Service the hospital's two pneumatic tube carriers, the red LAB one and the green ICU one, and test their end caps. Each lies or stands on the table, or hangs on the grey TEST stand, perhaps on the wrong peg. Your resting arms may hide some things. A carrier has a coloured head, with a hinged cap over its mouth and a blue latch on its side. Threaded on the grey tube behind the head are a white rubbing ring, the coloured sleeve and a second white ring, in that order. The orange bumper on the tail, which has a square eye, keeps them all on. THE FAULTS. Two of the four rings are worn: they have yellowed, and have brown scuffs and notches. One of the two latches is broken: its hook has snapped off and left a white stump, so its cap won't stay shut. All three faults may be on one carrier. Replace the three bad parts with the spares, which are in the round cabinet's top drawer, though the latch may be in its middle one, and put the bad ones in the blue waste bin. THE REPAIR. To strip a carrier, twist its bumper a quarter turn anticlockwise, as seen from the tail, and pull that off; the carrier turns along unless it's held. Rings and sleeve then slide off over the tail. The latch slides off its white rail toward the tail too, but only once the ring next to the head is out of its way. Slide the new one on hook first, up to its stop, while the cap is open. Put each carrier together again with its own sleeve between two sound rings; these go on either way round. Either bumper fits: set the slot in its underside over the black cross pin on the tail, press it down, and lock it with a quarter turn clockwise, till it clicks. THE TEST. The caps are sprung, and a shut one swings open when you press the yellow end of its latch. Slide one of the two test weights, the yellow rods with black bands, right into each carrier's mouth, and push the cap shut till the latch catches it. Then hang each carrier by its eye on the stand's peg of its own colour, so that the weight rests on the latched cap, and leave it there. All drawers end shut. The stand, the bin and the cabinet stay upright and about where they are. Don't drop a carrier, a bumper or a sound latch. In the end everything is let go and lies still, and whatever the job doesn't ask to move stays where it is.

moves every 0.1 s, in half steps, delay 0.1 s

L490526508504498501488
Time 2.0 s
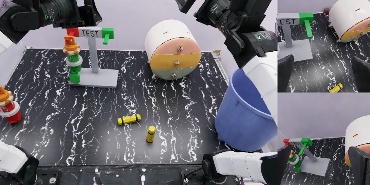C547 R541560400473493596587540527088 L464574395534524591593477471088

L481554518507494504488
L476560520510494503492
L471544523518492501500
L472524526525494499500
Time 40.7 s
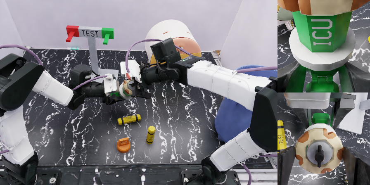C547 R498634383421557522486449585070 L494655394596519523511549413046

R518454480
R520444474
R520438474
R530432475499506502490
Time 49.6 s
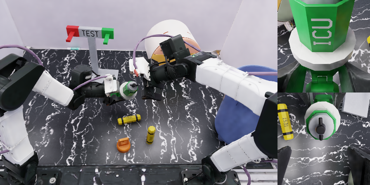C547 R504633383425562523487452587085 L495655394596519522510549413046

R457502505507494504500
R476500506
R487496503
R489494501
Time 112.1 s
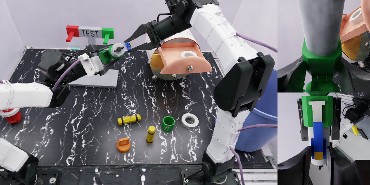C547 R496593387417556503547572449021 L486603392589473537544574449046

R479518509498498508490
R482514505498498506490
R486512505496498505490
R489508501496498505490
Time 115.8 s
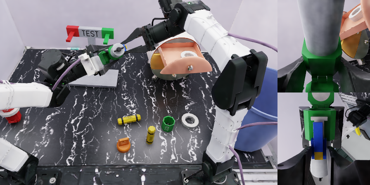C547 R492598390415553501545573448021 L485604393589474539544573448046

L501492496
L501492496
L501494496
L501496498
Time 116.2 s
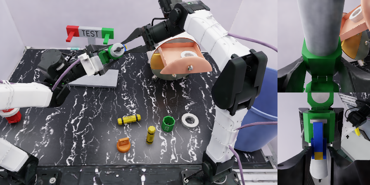C547 R492598390415553501545573449021 L485603392589473538544574449046

hold
hold
hold
hold
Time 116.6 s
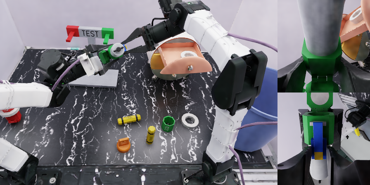C547 R492598390415553501545573449021 L485603392589473537544574449046

hold
R499504504
R498506508501502498490
R496510514
R497514520
R497512518
R497512518
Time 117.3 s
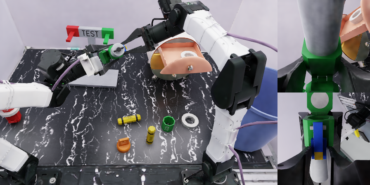C547 R492599392416554502545573449021 L485603392589473537544574449046

R495510517
R496510515
R495510517
R495510517
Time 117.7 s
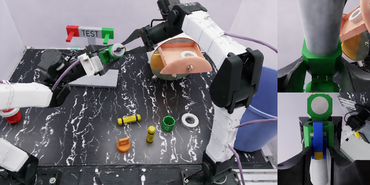C547 R491601394416554502545573449021 L485603392589473537544574449046

R496506515
R497504512
R497500510 L500494500
R497500510 L501494498
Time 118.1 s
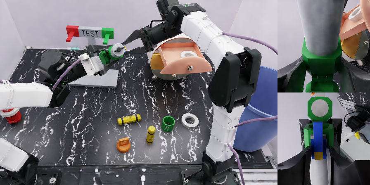C547 R491602394416554502545573448021 L485604392589474538544574448046

R497500510 L501494498
R498500508 L501494498
R500500508 L501494496
R501500504 L502494494
L502494494
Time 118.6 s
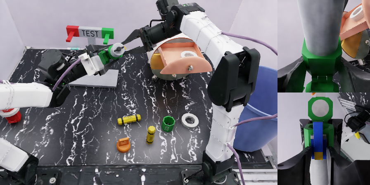C547 R491602395416554502545573449021 L485604393588474540545573449046

L502494494
L502494494
L502494494
L502496494
L502496494
L502496494
L502496494
L501496496
R501502502500502500540 L501496496
R501502502500502500540 L501498496
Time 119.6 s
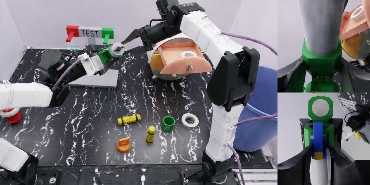C547 R491601395415553501545573449023 L485603393588473539545574449046

R501502502500502500540
R499496498499500502527 L497514510491496502490
R497494495499498504524 L498522516487494503490
R497494495499498504515 L498524516487494503490
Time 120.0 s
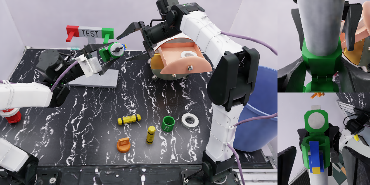C547 R491602396417555503546573449084 L486600390589469533544576453046

R498494493 L498524516487494503490
R498494493 L498522516487494503490
R498494493 L498520514489494503490
R498492493 L497514510491496502490
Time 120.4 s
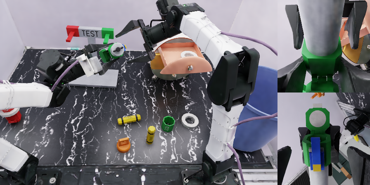C547 R491603396417555503546573449085 L485602392589472536544575450046

R521482500 L499508504
R546474506
R572470516504502499500
R586470517512502495500 L501496498
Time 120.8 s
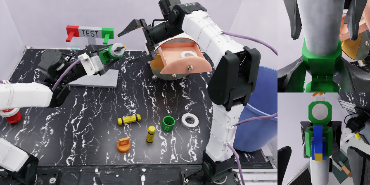C547 R496600398416553505544574448085 L485603393588473538544574449046

R602482513530502481500 L501496498
R611492510548502470500
R615498511564500457500 L501498498
R616490509576498448500
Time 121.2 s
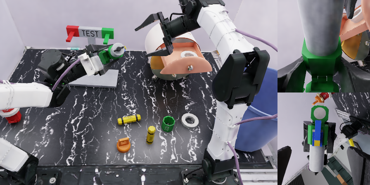C547 R512600404421559516548577458085 L485603393588473538544574449046

R611482510582494442500 L496536505490502514490
R608480515584492436500 L492576512478502529490
R610490530578494428500 L484620514465504544490
R614496544574494421500 L475646514457508552490
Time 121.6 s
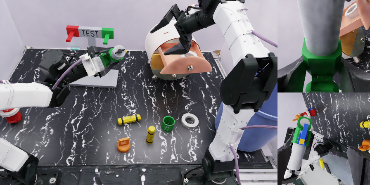C547 R526599406435567537567573486085 L485611394591484539538572442046

R622506561565496414500 L467656506450512553490
R629514573556496408500 L466658495446518552490
R632530580540496407500 L466662480442524546490
R630552585525498407500 L465670470436528543490
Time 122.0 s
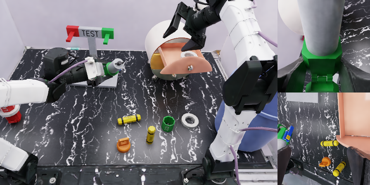C547 R541602414460574554589545505085 L479630396591515538521563425046

R618572578506500419500 L466660457435528532490
R606580560493502428500 L469638448440528523490
R586554542493502442500 L477600446451526512490
R570534525494502453500 L485568450462524504490
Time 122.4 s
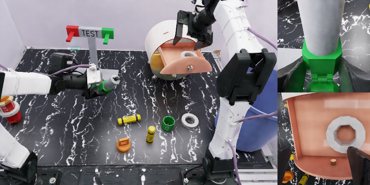C547 R554615425484584552599515506085 L473652393589539525508540409046

R551510510497502466500 L494536461475520499490
R538496504500502477500 L502514469485518496490
R527492499500502484500 L506502477491514493490
R523492498499502487500 L508498479494514492490
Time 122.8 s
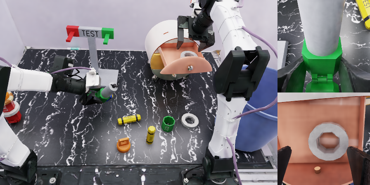C547 R557617426491585551600507507085 L471657391588543519504533406046

R521492498501502488500 L507498481494512492490
R521492500501504488500 L507498481494512492490
R517494498501504490500 L506498485494510492490
R513494499500502494500 L505498489496508493490
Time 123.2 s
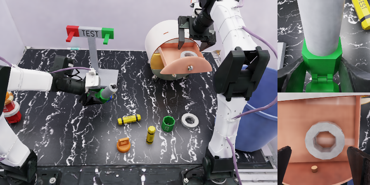C547 R559617426495586551600503506085 L472657389589542515502531405046

R506498500 L504498493497506495490
L504496495
R500506500 L502498499
R498506499
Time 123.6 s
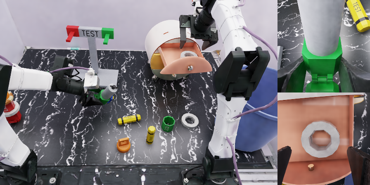C547 R560616426496585552600501506085 L472657388591540512500530405046

R498506499
hold
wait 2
R498512501502500501500
R498524501
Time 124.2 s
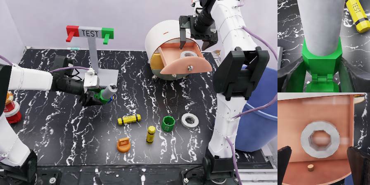C547 R560617426496586551600501506085 L472657388591540512500530405046

R498534501504498499500
R497516503513498499500
R496486507521498500500
R496472514525498501500
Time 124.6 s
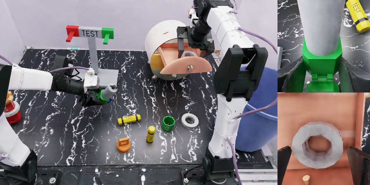C547 R561628425497589545600501506085 L472657388591540512500530405046

R496472515523498500500
R495484511519498499500
R496486507515498498500
R496486505515498498500
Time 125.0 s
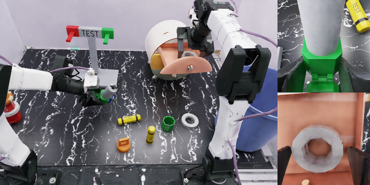C547 R561629426497588548600500506085 L472657388591540512500530405046

R496484507517498498500
R495484505517498498500
R495480505516498500500
R494476507515498500500
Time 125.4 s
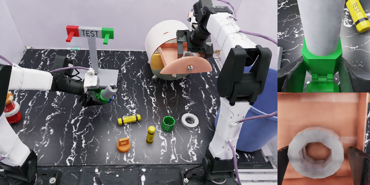C547 R561631426497586550600500506085 L472657388591540512500530405046

R494476507513498499500
R495476505511500499500
R495476503511500499500
R495476503511500499500
